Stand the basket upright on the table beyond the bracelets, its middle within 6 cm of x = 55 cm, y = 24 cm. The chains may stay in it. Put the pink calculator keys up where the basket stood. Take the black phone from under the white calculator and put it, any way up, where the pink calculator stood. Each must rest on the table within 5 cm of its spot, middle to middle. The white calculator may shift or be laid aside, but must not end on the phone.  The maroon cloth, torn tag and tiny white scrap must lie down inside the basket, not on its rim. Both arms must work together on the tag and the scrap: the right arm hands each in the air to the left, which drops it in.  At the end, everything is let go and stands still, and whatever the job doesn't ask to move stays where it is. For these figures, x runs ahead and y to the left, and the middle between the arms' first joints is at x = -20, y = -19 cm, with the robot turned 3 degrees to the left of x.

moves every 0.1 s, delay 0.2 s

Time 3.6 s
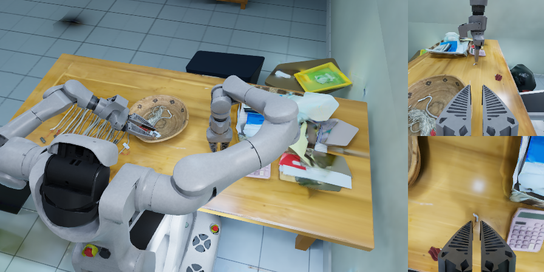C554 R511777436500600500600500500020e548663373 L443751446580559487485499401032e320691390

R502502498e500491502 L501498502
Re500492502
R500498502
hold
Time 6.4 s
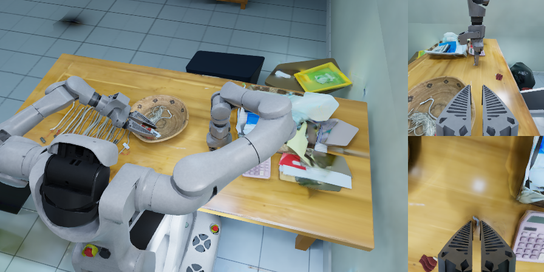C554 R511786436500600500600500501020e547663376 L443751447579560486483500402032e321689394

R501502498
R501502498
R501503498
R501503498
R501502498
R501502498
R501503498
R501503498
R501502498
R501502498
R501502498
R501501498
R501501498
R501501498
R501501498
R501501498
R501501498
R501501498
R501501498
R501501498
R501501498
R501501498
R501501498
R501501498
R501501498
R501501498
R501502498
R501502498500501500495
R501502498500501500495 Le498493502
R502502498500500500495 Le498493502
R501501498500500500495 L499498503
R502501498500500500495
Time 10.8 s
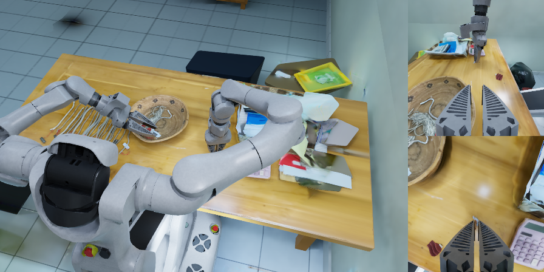C554 R506777437493599509597505524010e551660369 L443750448579560486483500402032e320686395

R481493501507483507500
R480492501507483506500 L509503498500502500500e504496508
R480492502507483506500 L517505498500503500500e509501513
R479491503508483507500e506509485 L520502503501503499500
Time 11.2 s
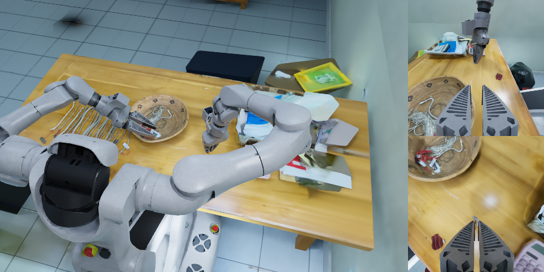C554 R499774438483597516588508546010e554661365 L444752447579560485482499402032e321686395

R479491504508483507500e506510484 L521504502501503499500
R479494500506483507500 L522504499500503499500
R479493502507483507500 L522504499500503499500
R479492502508483507500 L521506499500503499500
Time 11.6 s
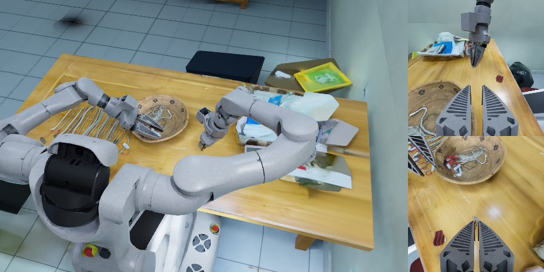C554 R492772440470593520573509568009e556664359 L452754446579559482477500403032e326688400

R479493501507483507500 L521506499500503499500e514503514
R481493502507484506500 L520504499500503499500e513501514
R486494502506487505500 L517500503501502499500
R488495501504489504500 L514501502
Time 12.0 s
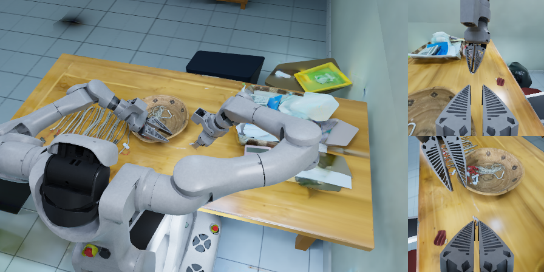C554 R484769441457588521553506585009e557665355 L460757444578558477473499404032e331692405

R493497501502494502500 L508501501501501500500
R494498501502495502500 L506502501501501500500
R494498500503494502500e500506497 L506503501
R494498500502495502500 L507503500500502500500e505495508
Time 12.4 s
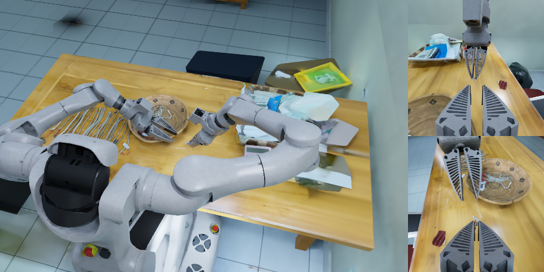C554 R480767442451585519541503591009e557666355 L464757444578558476471500404032e335693408

R494498500502496502500 L506502500e504493508
R495497502502495502500 L505498504
R494496502502495502500 L505500502
R494496502503495502500 L505501500500501499500
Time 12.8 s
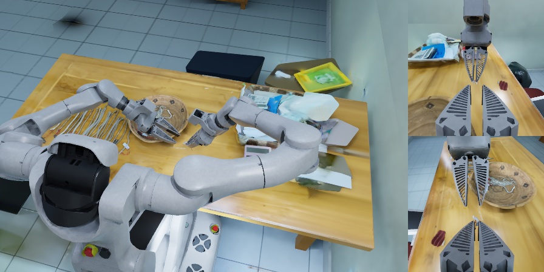C554 R478767442448583518535501594009e557667354 L467759444578558475469500405032e337692410

R495497501502497501500 L504501501
R498498501
Le499495503
Le499494503
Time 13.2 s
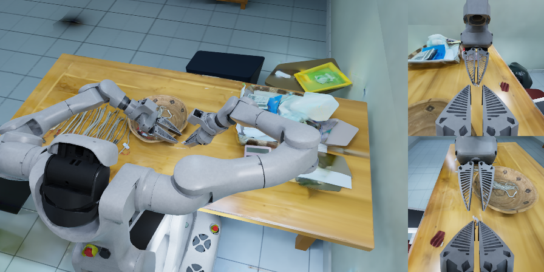C554 R477767442446582518530499595009e557668354 L469759444578557474469500405032e338692411

L499498503
hold
hold
hold
